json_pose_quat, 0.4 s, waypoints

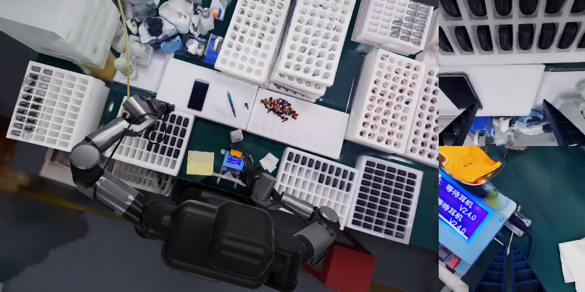R 241 -88 -1, 27 21 -94, 64 -77 0, 5. L 428 399 140, 34 0 -94, 0 100 0, 89. Camera 245 76 1287, 5 1 -100, 27 -96 1
{"right": {"position": [0.241, -0.088, -0.001], "rotation": [0.057, -0.926, -0.335, -0.164], "gripper": 0.005}, "left": {"position": [0.428, 0.399, 0.140], "rotation": [0.173, 0.001, 0.985, 0.002], "gripper": 0.089}}

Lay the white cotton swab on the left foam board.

{"right": {"position": [0.209, -0.109, 0.001], "rotation": [0.058, -0.926, -0.334, -0.164], "gripper": 0.001}}
